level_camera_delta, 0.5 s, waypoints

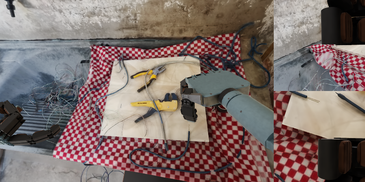R 101 448 135, -3 85 -53, -23 -52 -82, 84, tips -75 -64 115, -93 -150 119, -81 -184 110, -14 -82 61, 5 -92 53. L -421 399 138, 12 35 93, 99 2 -14, 147, tips -81 47 121, -118 210 87, -92 222 82, -12 82 61, 8 92 52. Camera 604, -14 90 42, 99 16 0

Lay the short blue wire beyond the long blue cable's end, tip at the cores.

R505501497500496499496t500500500i500500500m499499500r500500500l500500500 L500500500m500500500r500500500l500500500
